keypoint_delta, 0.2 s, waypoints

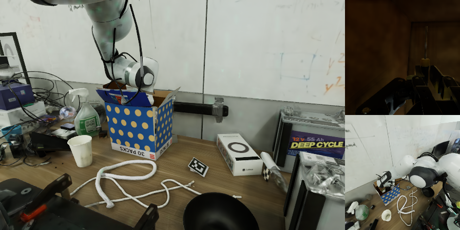R -197 381 772, -32 94 -15, 35 26 90, 15. Camera 451, -1 35 94, 100 2 0

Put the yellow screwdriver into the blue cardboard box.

R501509507496498490503503514
